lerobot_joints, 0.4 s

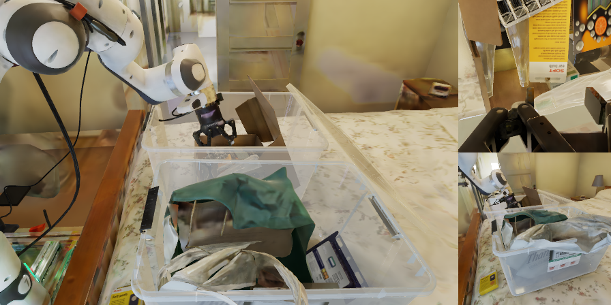R joints 40 27 11 -104 -35 125 158, 479 438 99, 31 -25 -92, 95 12 29, 58. Camera 470 -399 661, 3 83 -56, 100 -4 0
{"j1.pos": 39.9, "j2.pos": 27.2, "j3.pos": 11.0, "j4.pos": -104.1, "j5.pos": -35.4, "j6.pos": 125.0, "j7.pos": 157.8, "grip.pos": 65}

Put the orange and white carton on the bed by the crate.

{"j1.pos": 42.1, "j2.pos": 30.1, "j3.pos": 9.0, "j4.pos": -102.2, "j5.pos": -33.9, "j6.pos": 126.5, "j7.pos": 158.1, "grip.pos": 66}
